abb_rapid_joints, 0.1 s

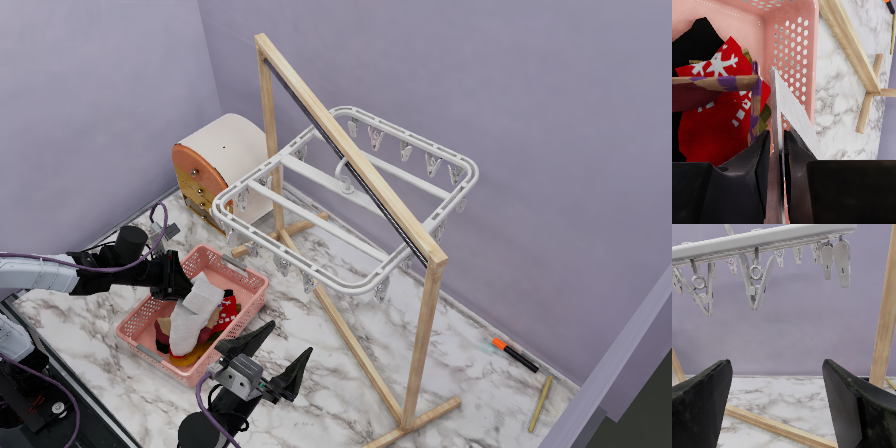R joints 35 42 44 23 28 -8, 278 -207 432, 93 8 37, 12 -99 -7, 70. L joints -12 77 35 10 15 -51, 346 164 120, 75 -41 -52, 15 -66 74, 12. Camera -86 -638 1371, 48 43 -76, 67 -74 0
T_ROB_R: MoveAbsJ [35.0,41.5,43.8,22.7,28.2,-7.9], vmax, fine, tool0;
T_ROB_R: g_MoveTo 69.7;
T_ROB_L: MoveAbsJ [-12.1,77.0,35.1,10.1,14.6,-51.2], vmax, fine, tool0;
T_ROB_L: g_MoveTo 11.7;

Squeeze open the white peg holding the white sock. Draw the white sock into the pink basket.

T_ROB_R: MoveAbsJ [35.1,41.4,44.0,22.3,28.2,-7.8], vmax, fine, tool0;
T_ROB_R: g_MoveTo 70.3;
T_ROB_L: MoveAbsJ [-10.6,81.1,34.8,12.9,15.6,-52.8], vmax, fine, tool0;
T_ROB_L: g_MoveTo 0.0;
